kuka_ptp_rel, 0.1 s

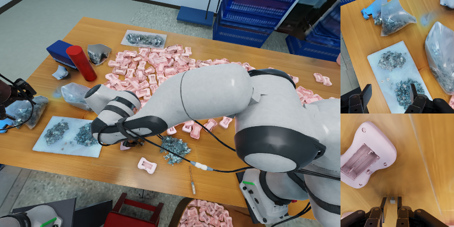R joints 56 49 6 -80 0 104 8, 277 62 19, -27 -34 -90, 80 -60 -1, 21. L joints -79 -62 48 -151 55 92 -109, 358 418 279, 17 20 -97, 77 -64 0, 67. Camera 64 4 710, 46 -15 -88, -16 -98 9

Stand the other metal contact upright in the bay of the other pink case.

R: GRIP(21.2)
L: GRIP(66.3)
